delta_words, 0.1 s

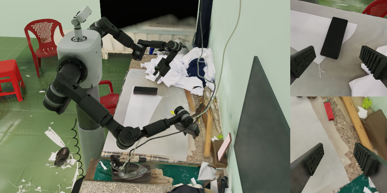R 268 1206 1354, 32 89 33, 81 -7 -58, 55. L 81 1167 1968, -55 83 -8, -14 0 99, 80. Camera 1297, 0 56 83, 100 0 0

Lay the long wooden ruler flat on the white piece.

R right 47 down 15 near 29 tipaway 4 ccw 3 tipright 3 close 1 L tipaway 0
